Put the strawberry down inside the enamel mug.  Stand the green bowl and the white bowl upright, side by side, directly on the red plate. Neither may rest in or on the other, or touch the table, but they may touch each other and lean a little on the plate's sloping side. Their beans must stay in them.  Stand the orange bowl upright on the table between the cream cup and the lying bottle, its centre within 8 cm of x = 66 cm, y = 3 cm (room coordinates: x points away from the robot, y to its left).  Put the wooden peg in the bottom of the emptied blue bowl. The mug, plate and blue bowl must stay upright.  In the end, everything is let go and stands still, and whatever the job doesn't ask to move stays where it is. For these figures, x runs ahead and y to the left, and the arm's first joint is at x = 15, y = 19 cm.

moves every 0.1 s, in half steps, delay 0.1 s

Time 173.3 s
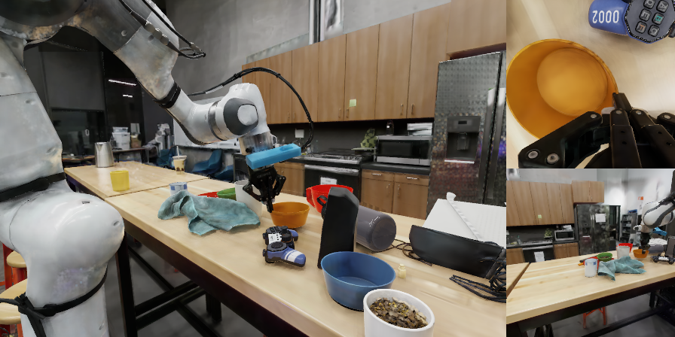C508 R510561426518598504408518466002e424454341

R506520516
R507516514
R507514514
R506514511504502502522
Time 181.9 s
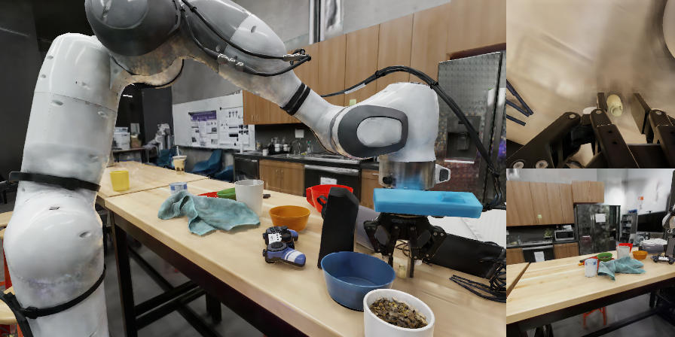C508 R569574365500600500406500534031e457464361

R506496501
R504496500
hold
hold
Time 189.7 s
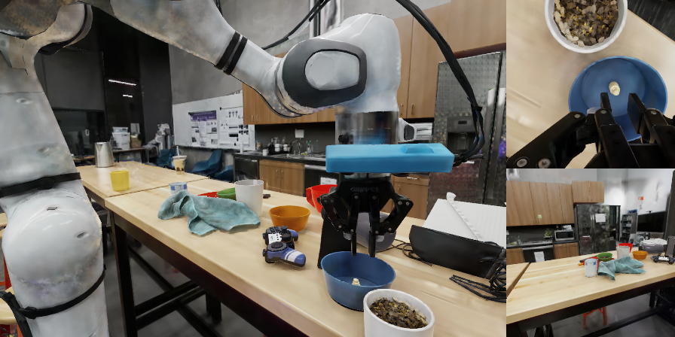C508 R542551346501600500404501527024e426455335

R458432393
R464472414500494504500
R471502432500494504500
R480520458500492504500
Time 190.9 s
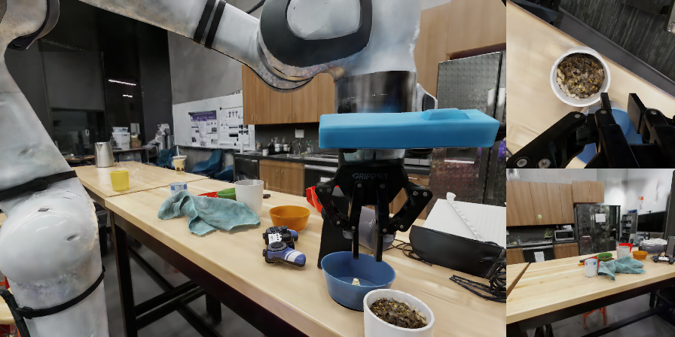C508 R536545328500600500404500528024e418456329

R499504493
R500502496
hold
hold
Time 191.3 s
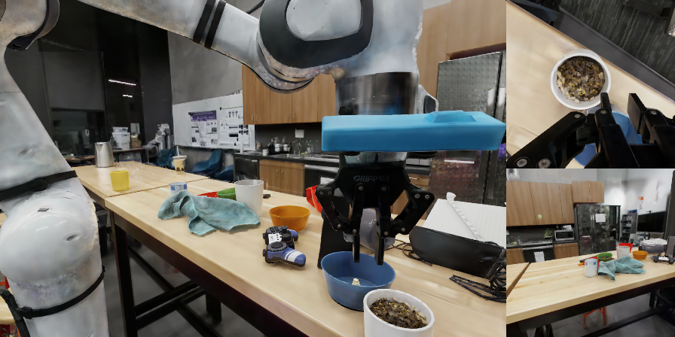C508 R536545327500600500404500527024e418456329

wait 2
R502518501
R503536503
R503556503
R502570505
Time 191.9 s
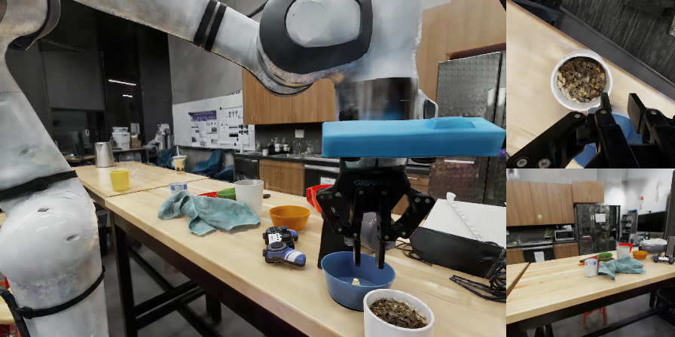C508 R536548327500600500404500527024e419455329

R502570505
R502566505
R502554505
R503544508
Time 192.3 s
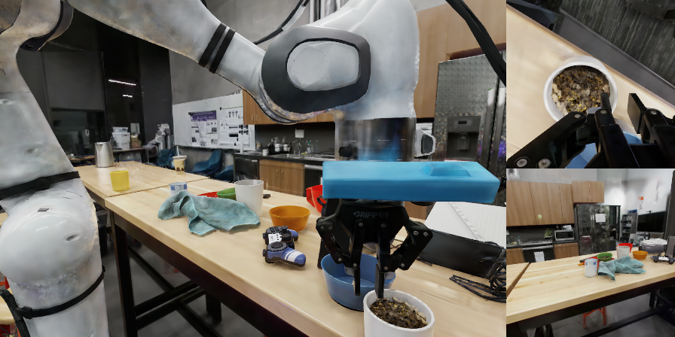C508 R536557327500600499404500526024e422455331

R502530510
R503522512
R503512512
R503506512
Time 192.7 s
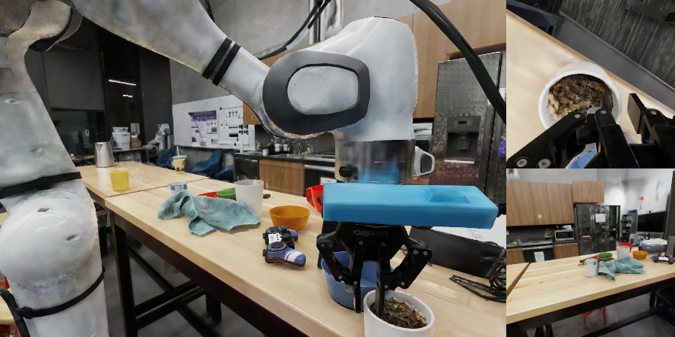C508 R536562326500600498403500526024e424455332

R502502514
R502500514
R502500514
R503500512
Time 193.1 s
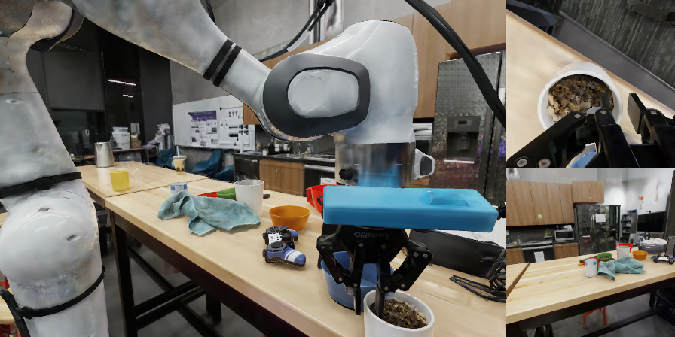C508 R536563327500600498404500526024e424455332

R503498508
R502498505
hold
hold
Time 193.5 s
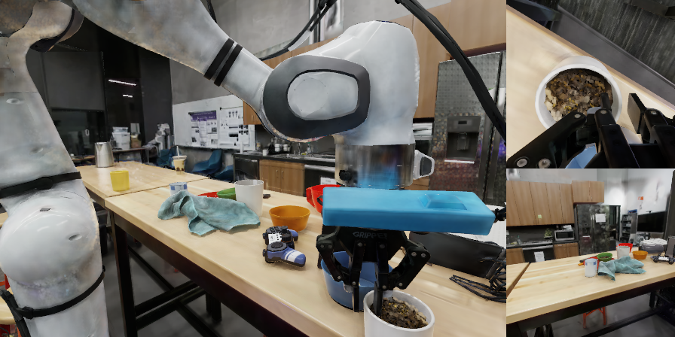C508 R536563328500600500404500527024e424455332

hold
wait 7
R498500499500500500476
R498500499500500500476
R498500499500500500479
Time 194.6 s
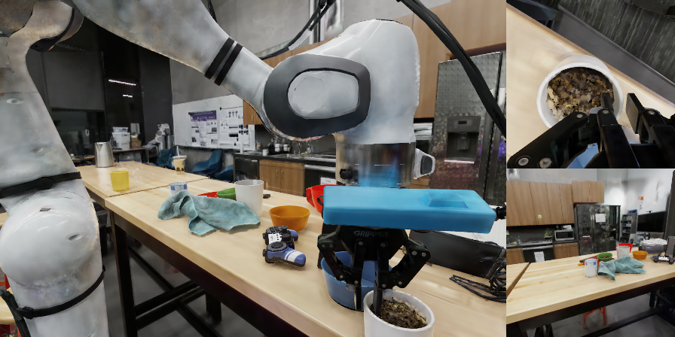C508 R536563328500600500404500527016e424455332

R498500499500500500488
R498500499500500500494
R498500499500500500494
R498500499500500500494
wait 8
R498484499
R498466499
R498424499
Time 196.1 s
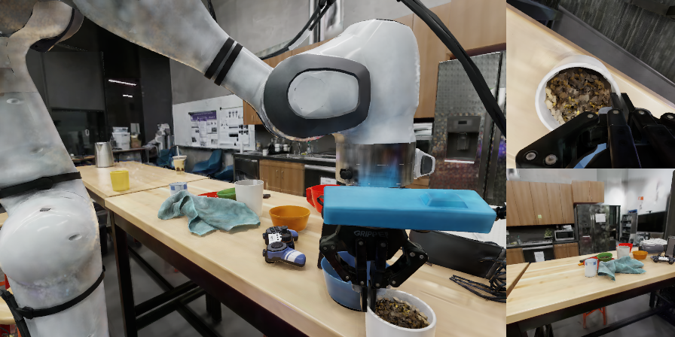C508 R536563328500600500404500527006e424455332

R498384499
R481350518
R460334535498502499494
R426354563496504500494
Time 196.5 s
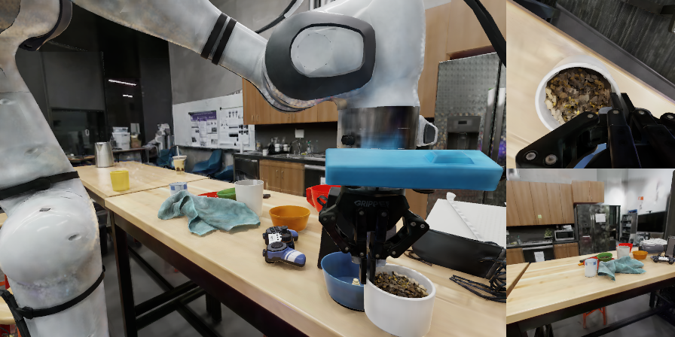C508 R536550330498600502403498525006e420456330

R398382586496508500494
R382418605494510499494
R376444615495510498494
R379466623495510498494
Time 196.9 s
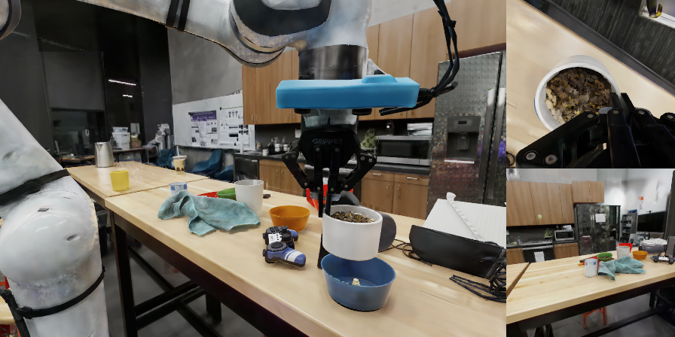C508 R523533343496600503403496526006e407458325

R384476630495510498494
R392482642496512498494
R399484650498512499494
R408486656500512500494
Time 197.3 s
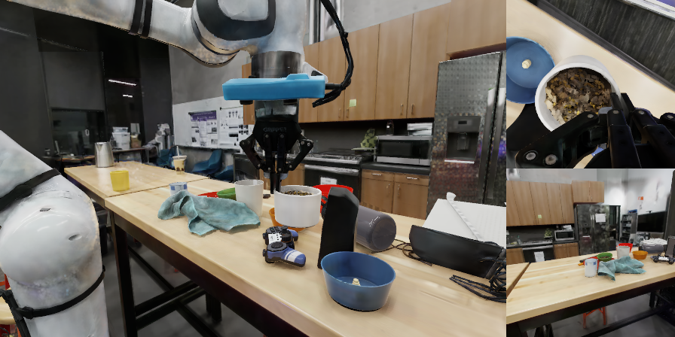C508 R507529363496600500404496527006e398461322

R414488656499512502494
R417488655499512502494
R421488655498512504494
R423490656498512504494
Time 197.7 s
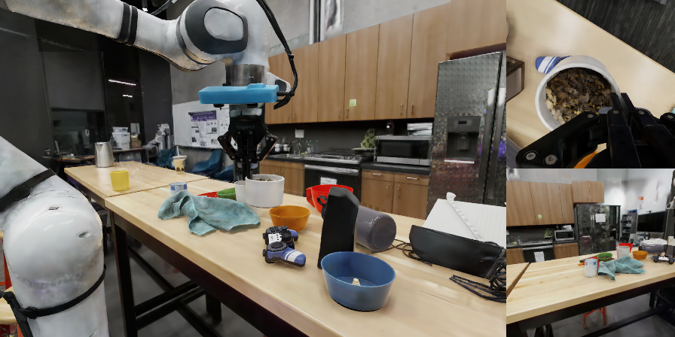C508 R494528387496600501404496529006e397461322

R428490659498512504494
R435488664498512504494
R441486669499512502494
R443486674499514502494
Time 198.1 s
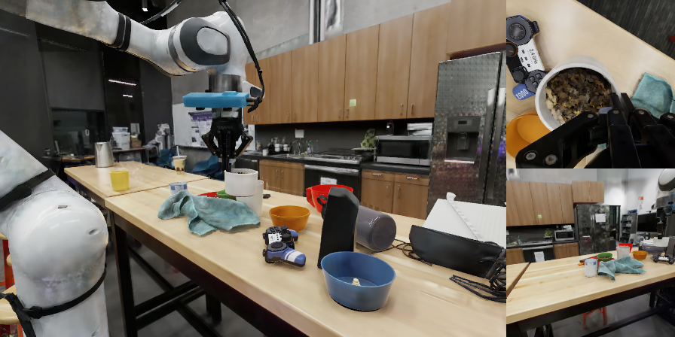C508 R481527409494600501405494531006e400459325

R444486677499514502494
R442486678498512504494
R441488680498512504494
R440490681498512504494
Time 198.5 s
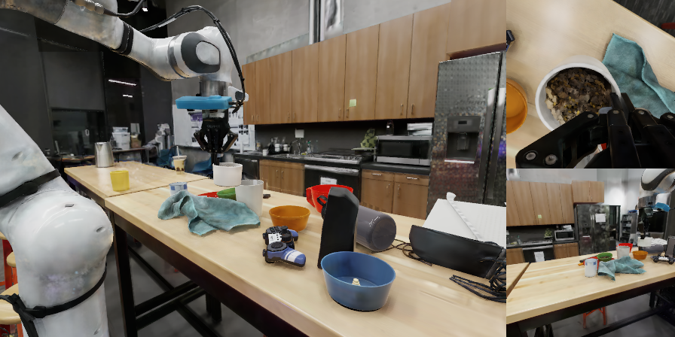C508 R471526433493600502406493534006e406456334

R438492685498512504494
R436496686500512504494
R435500688499512506494
R433506687499512506494
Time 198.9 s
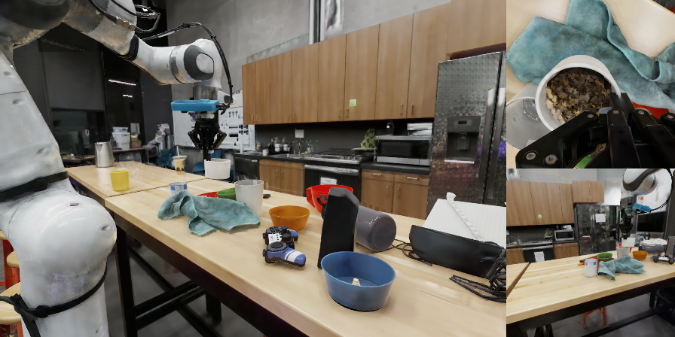C508 R461525457493600501407493536006e415454347

R435512688499512506494
R437522684500512504494
R442530682498512504494
R449544666497510501494
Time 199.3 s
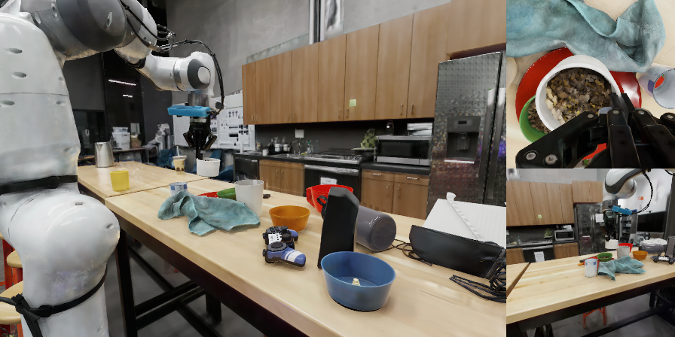C508 R449527480489599503408489538006e424456363

R456554651497510501494
R468562619498510499494
R478566593500510500494
R490554561500508500494
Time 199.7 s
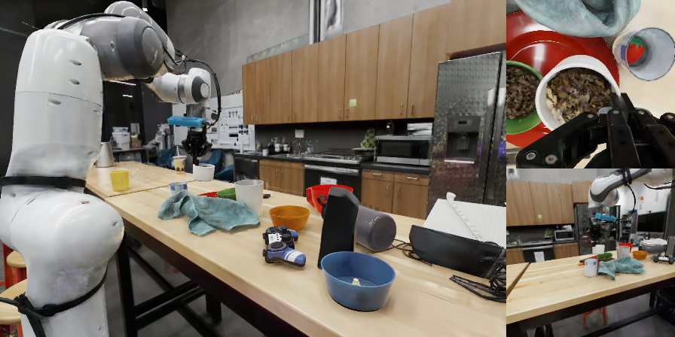C508 R442536499488599502409488540006e432462378

R496540538499508497494
R500520524500506496494
R499506517500506496494
R496498514502506496494
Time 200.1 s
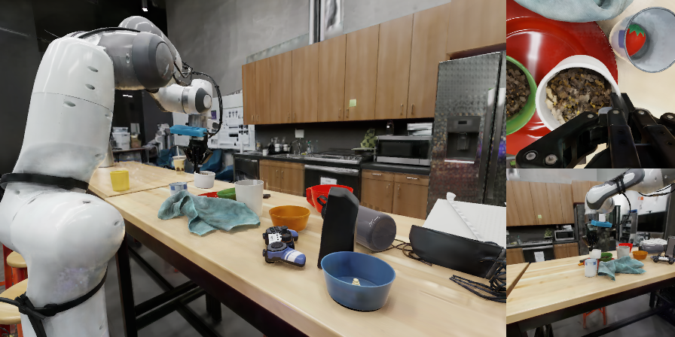C508 R441543504487599501409487540006e434465383

R496496514502506496494
R497498512500506496494
R497500512500506496494
R496500509500506496494
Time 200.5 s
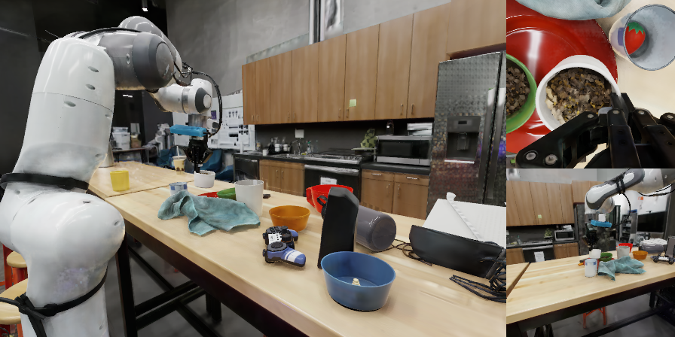C508 R441542504487599502410488541006e434465384

R497502507
R499502506
R503502503
hold
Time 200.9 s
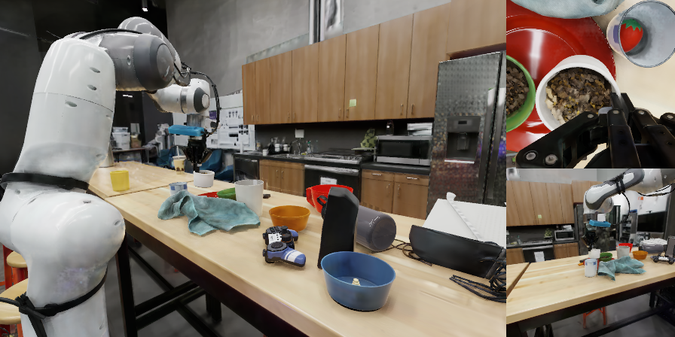C508 R441542505489599502410489543006e434465384

hold
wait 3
R504518500
R511534500
R514554502503500499494
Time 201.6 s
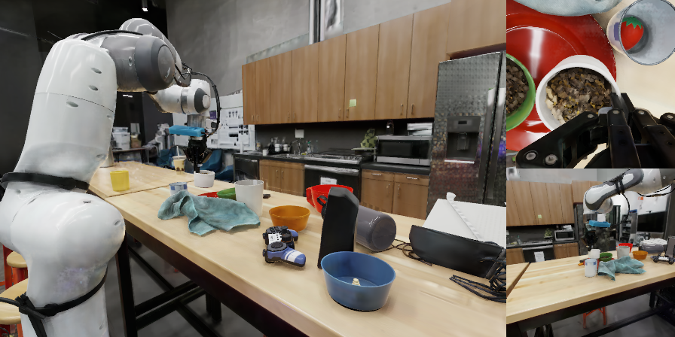C508 R441543506489599502410489543006e434466385

R517570501
R517572497
R515566491
R512552488
